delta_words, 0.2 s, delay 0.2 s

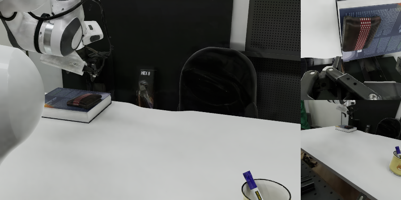R -233 363 1207, -2 83 56, -94 -21 28, 84. Camera 525, 0 35 94, 100 0 0

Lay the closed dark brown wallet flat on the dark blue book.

done
